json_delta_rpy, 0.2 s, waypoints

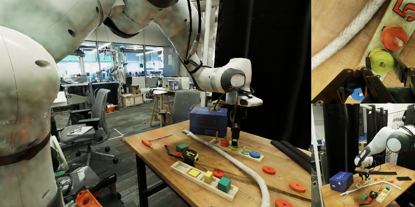R 690 -57 46, -1 0 -100, 92 39 -1, 36. Camera 34 -300 355, 64 74 -21, 75 -66 -3

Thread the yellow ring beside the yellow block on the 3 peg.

{"arm": {"position": {"x": 1.9, "y": -0.6, "z": -7.0}, "rotation": {"roll": 0.1, "pitch": -0.1, "yaw": 0.2}, "grip": 0.00}}
